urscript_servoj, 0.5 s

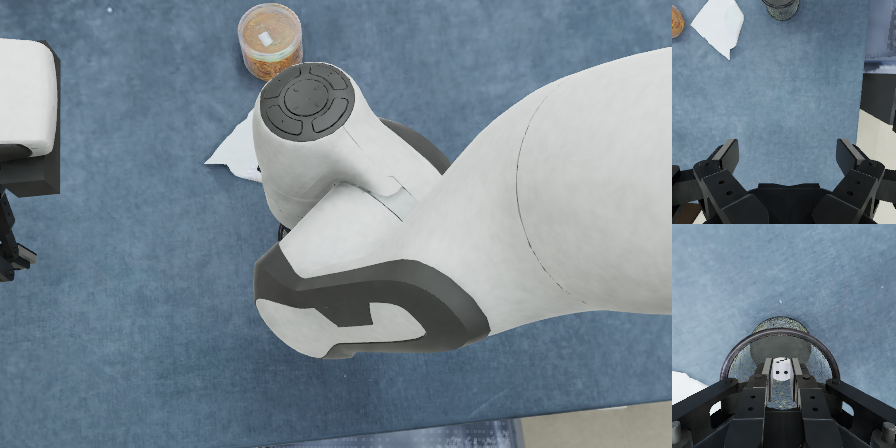R joints 6 10 28 -146 -11 155 114, 371 16 77, 0 0 -100, -90 43 0, 15. L joints 1 -41 -1 -152 -1 114 44, 342 244 329, 5 -1 -100, -100 -1 -5, 85. Camera 114 16 869, 33 -3 -94, -9 -100 0
servoj([0.1012, 0.1815, 0.4897, -2.5454, -0.1914, 2.6982, 1.9872]) # right
rq_move(209) # right
servoj([0.0092, -0.7227, -0.0095, -2.6557, -0.0193, 1.9842, 0.7734]) # left
rq_move(0) # left

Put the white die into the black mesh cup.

servoj([0.1106, 0.1926, 0.4793, -2.5414, -0.2074, 2.7054, 2.0003]) # right
rq_move(246) # right
